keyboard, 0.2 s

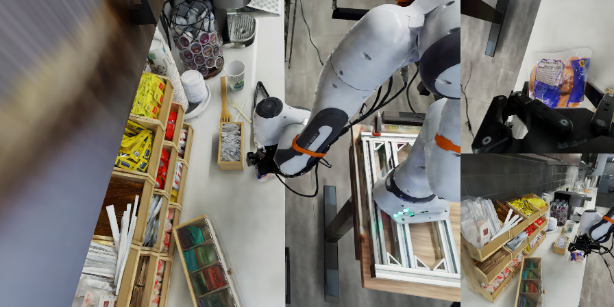R 30 914 422, 0 100 -1, -97 0 -23, 88. Camera 932, -11 88 46, 99 12 0

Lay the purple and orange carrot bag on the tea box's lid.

> d1 f5
